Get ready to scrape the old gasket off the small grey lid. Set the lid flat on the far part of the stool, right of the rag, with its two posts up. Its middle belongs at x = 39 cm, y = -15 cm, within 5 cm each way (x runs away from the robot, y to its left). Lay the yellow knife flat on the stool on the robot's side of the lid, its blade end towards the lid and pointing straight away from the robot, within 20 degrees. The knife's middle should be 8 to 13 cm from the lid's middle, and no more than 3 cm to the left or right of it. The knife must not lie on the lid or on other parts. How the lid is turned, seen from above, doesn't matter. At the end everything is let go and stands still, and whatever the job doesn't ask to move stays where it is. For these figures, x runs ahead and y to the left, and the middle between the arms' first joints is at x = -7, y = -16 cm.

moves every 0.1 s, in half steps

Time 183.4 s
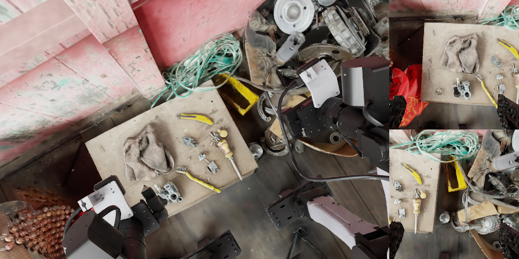C585 R556648280474589537584502554094 L465648227476589539586501550094

L513522512500504500500
L526542525498510499500
L536560534498514499493
L536552538503512503493
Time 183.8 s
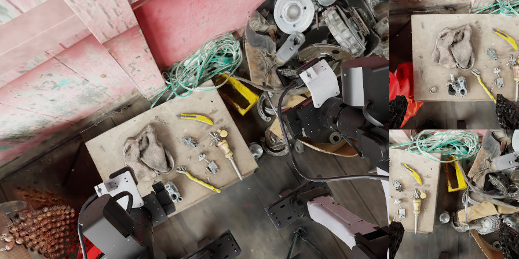C585 R556648280474589537584502554094 L470657230483592536590500544090

L531546541508510507492
L529542542510508507500
L528544544510508507494
L528546546508508507500
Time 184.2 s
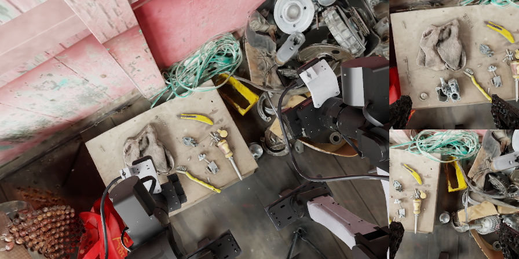C585 R556648280474589537584502554094 L477668235486592536593500536081

L527546548509508505494
L527546548509508505500
L527548548509508505494
L529552549507508504500
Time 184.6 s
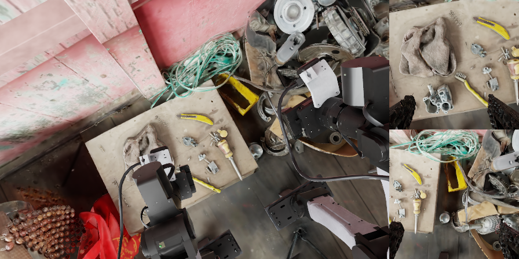C585 R556648280474589537584502554094 L483677240489592537596500529075

L529554551507508504495
L528558552505508504500
L528562552505508504494
L530562551506510502495
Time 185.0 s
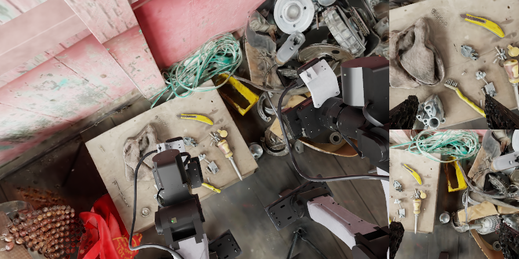C585 R556648280474589537584502554094 L490688246492593537598500521068

L529560551506510502494
L529560551506510502500
L525554547506510502494
L523552542506510502500
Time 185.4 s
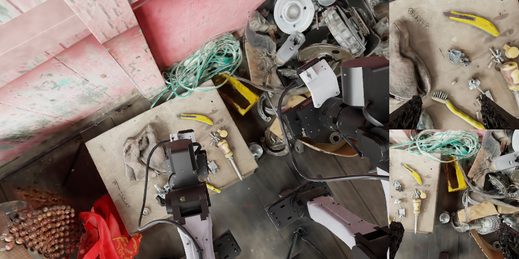C585 R556648280474589537584502554094 L495699252495593536599500514061

L518542537506510502494
L515538534506512502500
L513532527504514501494
L512528522501516502500
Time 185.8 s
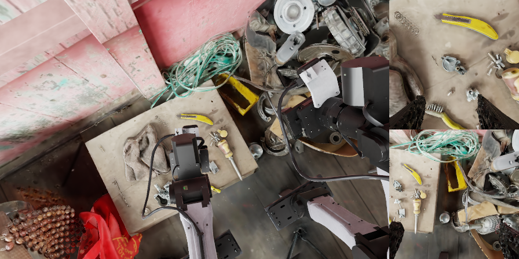C585 R556648280474589537584502554094 L497705255496593537600500509054

L511524518501518502495
L512524514502520501500
L511522512500520500494
L514522510499520498495
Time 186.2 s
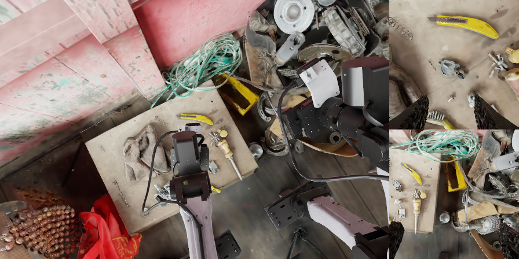C585 R556648280474589537584502554094 L497707257497593537600502503048

L512520508499520498494
L510516509501522498500
L510514509501522496494
L510516509499522496500
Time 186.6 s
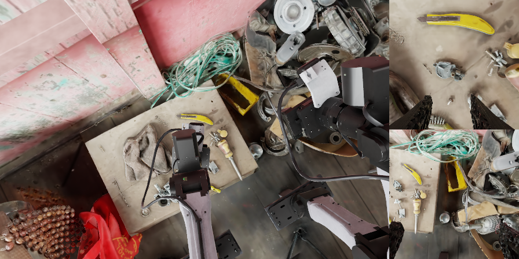C585 R556648280474589537584502554094 L498710257501594535600502493040

L508514507499516496500
L506508508501510496500
L505500510503508497500
L503498509503506497500
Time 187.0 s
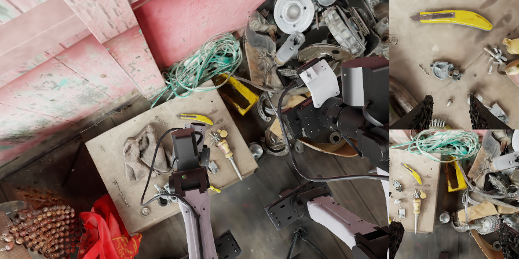C585 R556648280474589537584502554094 L499712257502594534599501489039

L504498507503504497500
L504498507
L502500507
L502500507
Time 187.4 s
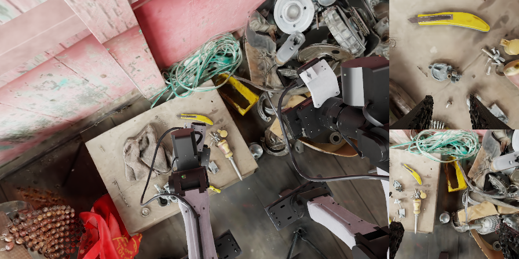C585 R556648280474589537584502554094 L499712258504594535599500488039

L501498504
L501498504
L499496504
L499496504
L499496502
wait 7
L500524508500504500500
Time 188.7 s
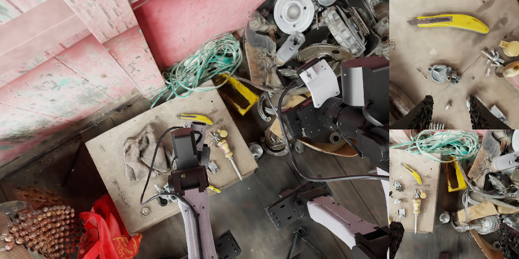C585 R556648280474589537584502554094 L499712258504594535599500488039

L500550515500506500500
L500568519
L504576516
L504562507
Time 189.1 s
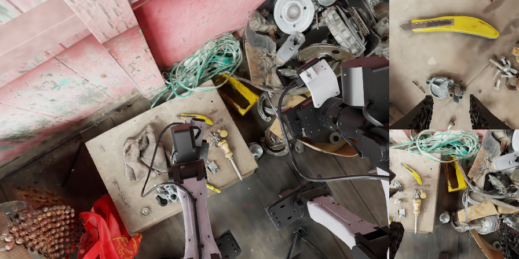C585 R556648280474589537584502554094 L499720262505594535599500486039

L506550500
L506532495
L507524492
L507520485
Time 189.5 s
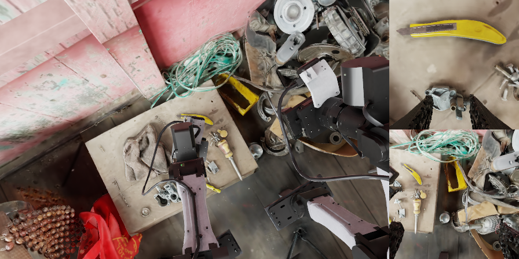C585 R556648280474589537584502554094 L498722264504593537599501486039

L508522481
L508522480494502498500
L509522478494502498500
L508518481494502498461
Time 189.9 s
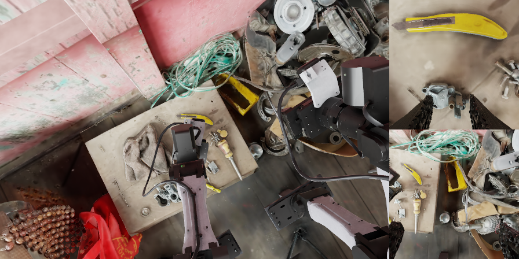C585 R556648280474589537584502554094 L499724262505593536599500486028

L505510489496502499461
L503502497498502499484
L501502498498500499488
L501502498498500499488
L501502496498500499488
L498470506498496499490
L493438515498494499490
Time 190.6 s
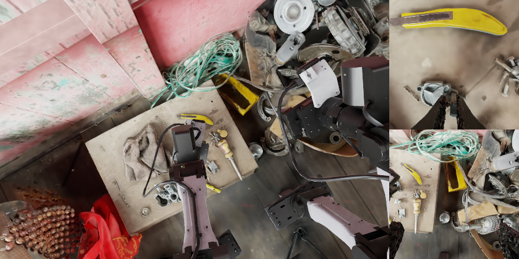C585 R556648280474589537584502554094 L499724262505594535599500485013

L483434541498484499490
L474436565502474501490
L468460572500464500490
L463486566494460500490
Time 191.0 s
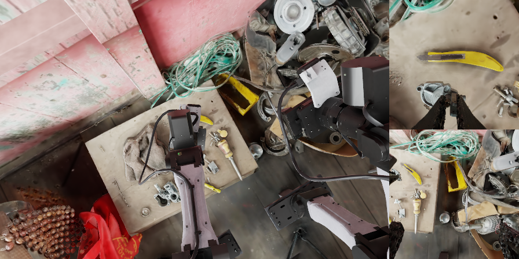C585 R556648280474589537584502554094 L496716273504592538600499494013

L460496563491456501490
L459490567493456502490
L460486563496456505490
L464488556496456505490
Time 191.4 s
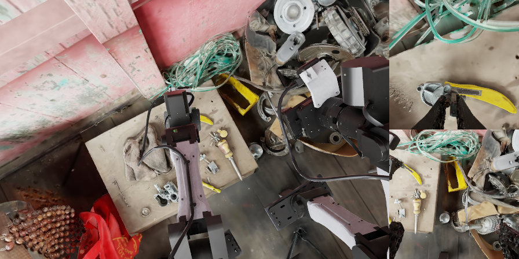C585 R556648280474589537584502554094 L491717285498593537599498511013

L469496541496456505490
L474502532494456505490
L479506521496462505490
L481504515496468505490
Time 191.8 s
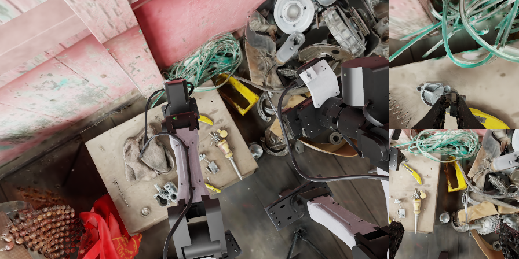C585 R556648280474589537584502554094 L489720290493594534596498527013

L484504510498476506490
L484502510500484506490
L486500510500488506490
L488498513502490507490
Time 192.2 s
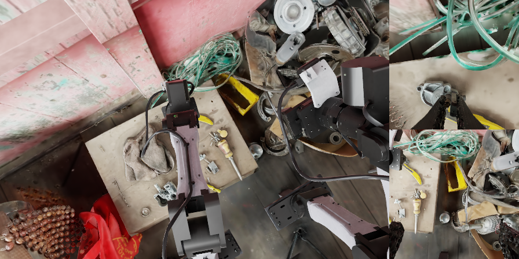C585 R556648280474589537584502554094 L488723290491594532595498531013

L488496513504490507490
L487496515504492507490
L487498515506492508490
L487502515504492507490
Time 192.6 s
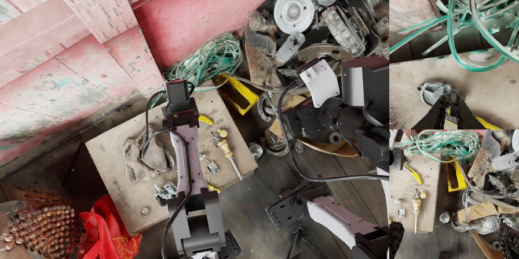C585 R556648280474589537584502554094 L488724290491594532595498532013

L488502513504492507490
L488502511502492507490
L489502509502492507490
L489502507502492507490
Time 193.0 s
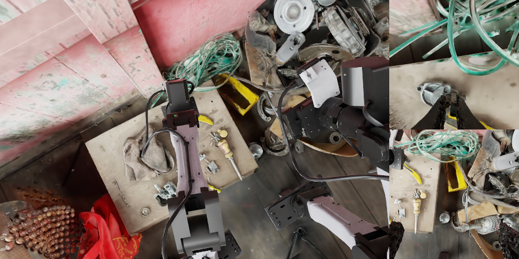C585 R556648280474589537584502554094 L488724291491594533595498532013

L489502507500492506490
L490502505500492506490
L491502503501494504490
L493502502
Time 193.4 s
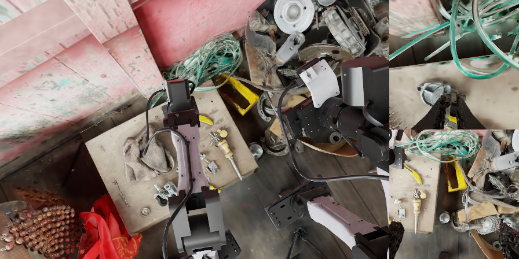C585 R556648280474589537584502554094 L487724292488594533594500534013

L493500502
L496500501
hold
hold
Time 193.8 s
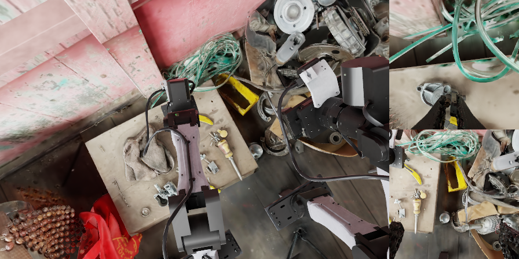C585 R556648280474589537584502554094 L487724292487593533594500535013

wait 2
L501500498500500500520
L501500498500500500520
L501500498500500500516
L500494500
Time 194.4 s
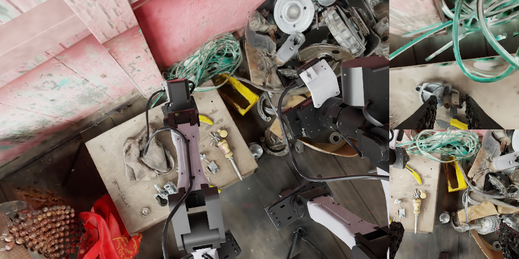C585 R556648280474589537584502554094 L487726292487594532594501535032

L499490502
L499490502
L503464497
L505440491500498500500
L508432488494482498500
L508422488491468495500
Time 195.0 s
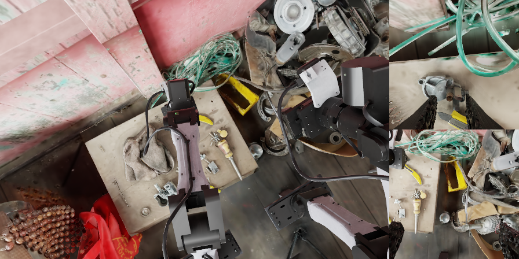C585 R556648280474589537584502554094 L487723291487595529592501539032

L516422490492458493500
L523438478486454492500
L531460466480450490505
L533474460479448487505
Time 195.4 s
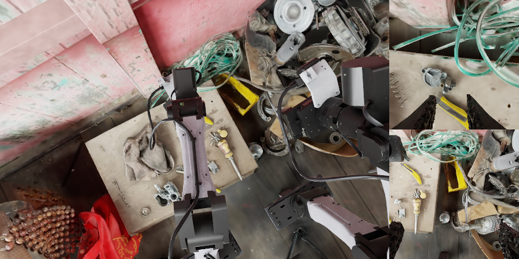C585 R556648280474589537584502554094 L489714292485595526584499555033

L534494458477448487500
L535512454473448486500
L535518452472448483500
L537516455474448484500
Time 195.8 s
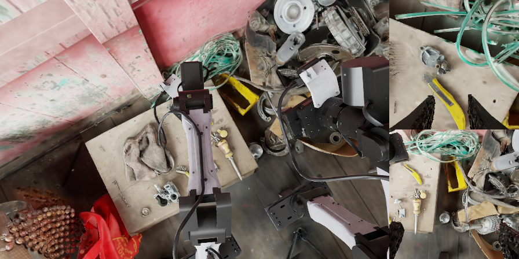C585 R556648280474589537584502554094 L494713290486598516568498574036

L541510456477448480505
L541506460479450479505
L536506463482462482500
L536508465482466482500
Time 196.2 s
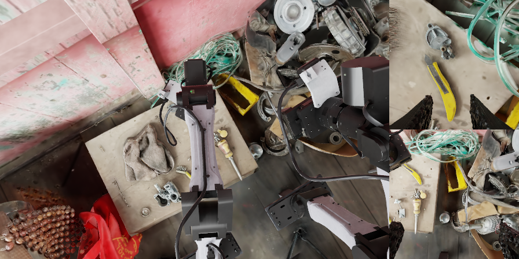C585 R556648280474589537584502554094 L497713288489599508548498588040

L535508467484470483500
L537508469484472483500
L533506473486476485500
L533506473486476485500
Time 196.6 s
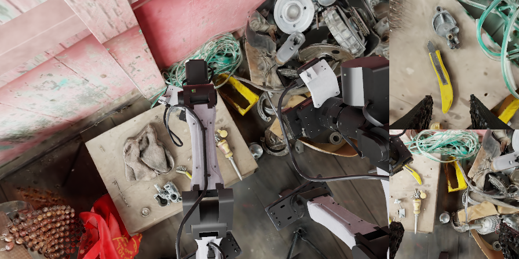C585 R556648280474589537584502554094 L500714286494600505535498593040

L533506473486476483500
L531504474486480485500
L527504475487488488500
L522504475488494492500
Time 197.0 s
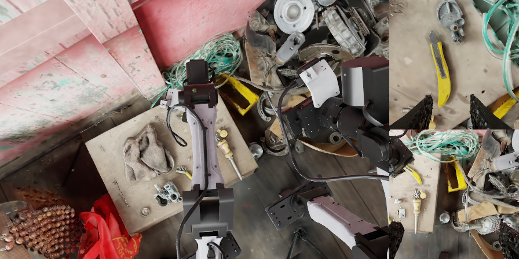C585 R556648280474589537584502554094 L502714286497600504526497597040

L520504477488498492500
L518504476488500492500
L518504476488500492500
L515504479489500495500
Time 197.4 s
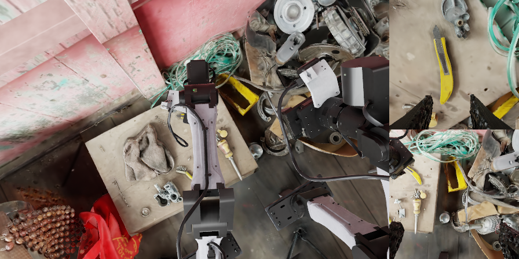C585 R556648280474589537584502554094 L503714285498600502524499597040

L510504486492500498500
L505502491
hold
hold
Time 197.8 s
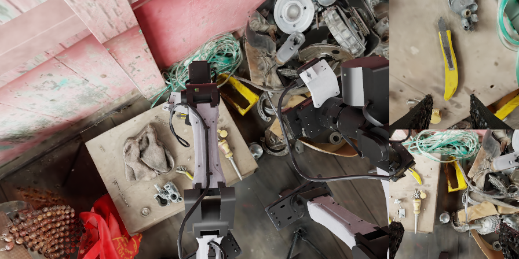C585 R556648280474589537584502554094 L504714283500600498525502597040

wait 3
L502526501500502500500
L504552501
L506574502
L505588504
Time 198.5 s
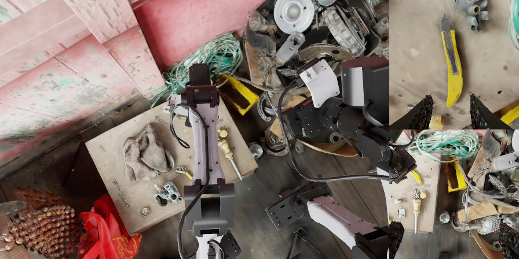C585 R556648280474589537584502554094 L505720281500600495525504597040

L505572510
L504552516508502500500
L503528518511502499500
L502518515508502500500
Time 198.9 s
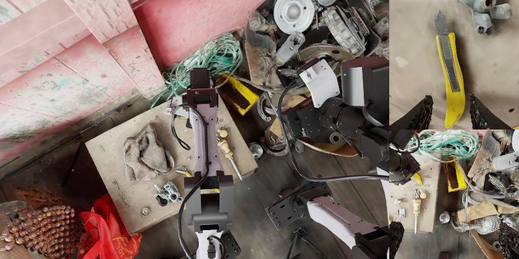C585 R556648280474589537584502554094 L505726281500600496525504597040

L503514511506502500500
L501512509
L502512507
L502510507
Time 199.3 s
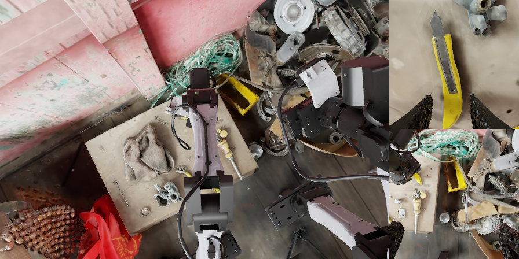C585 R556648280474589537584502554094 L505727282500600497525503597040

L501508504504502501460
L501506504502502501460
L501504502502502501481
L501502502502502501482
L502502501500502500482
L502464499
L502426499
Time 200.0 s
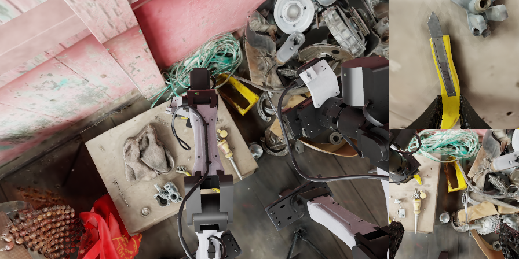C585 R556648280474589537584502554094 L505727282500600498525502597019

L495406488502514499490
L490392472502528501490
L481406446500540500490
L475422430500548500490
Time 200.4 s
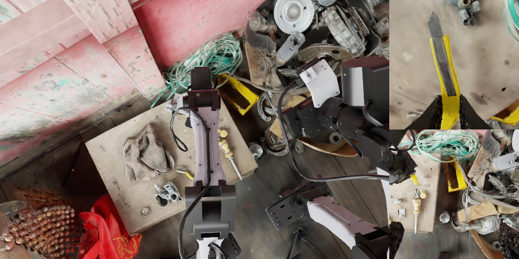C585 R556648280474589537584502554094 L505719280500600499538501593019

L473450425498554499490
L468470434498554499490
L472486460504556499490
L479492481509556499490
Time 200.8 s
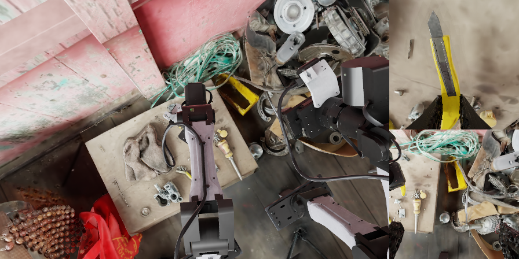C585 R556648280474589537584502554094 L502721267500600492560506580019

L485494502513558500490
L486492512515558500490
L487488517515556500490
L487488517513554500490
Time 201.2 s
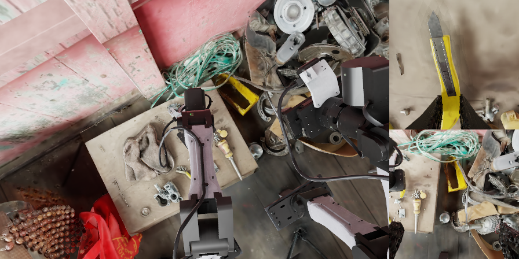C585 R556648280474589537584502554094 L502725266500600494580504560019

L487484515511546499490
L486482512510538501490
L486488510508526500490
L487492509506514500490
